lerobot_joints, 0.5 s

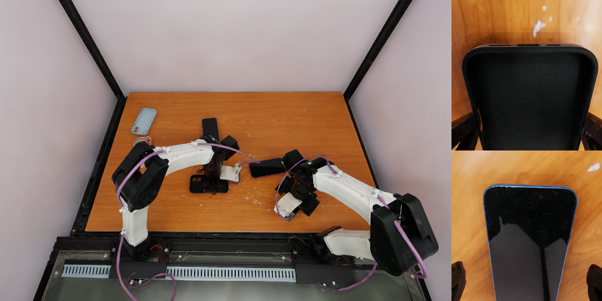R joints 25 75 40 -55 0 -112, 168 -227 46, -1 0 -100, 68 74 -1, 89. L joints -45 113 75 -55 -1 44, 246 66 27, -2 4 -100, -100 -2 2, 75. Camera -115 2 857, 52 2 -85, 1 -100 -2
{"right_j1.pos": 25.0, "right_j2.pos": 75.3, "right_j3.pos": 39.7, "right_j4.pos": -54.7, "right_j5.pos": 0.5, "right_j6.pos": -112.0, "right_grip.pos": 100, "left_j1.pos": -45.2, "left_j2.pos": 112.8, "left_j3.pos": 75.3, "left_j4.pos": -55.1, "left_j5.pos": -0.8, "left_j6.pos": 44.1, "left_grip.pos": 85}

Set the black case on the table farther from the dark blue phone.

{"right_j1.pos": 25.0, "right_j2.pos": 75.3, "right_j3.pos": 39.7, "right_j4.pos": -54.7, "right_j5.pos": 0.5, "right_j6.pos": -112.0, "right_grip.pos": 100, "left_j1.pos": -45.2, "left_j2.pos": 113.6, "left_j3.pos": 74.6, "left_j4.pos": -52.3, "left_j5.pos": -0.8, "left_j6.pos": 45.6, "left_grip.pos": 72}
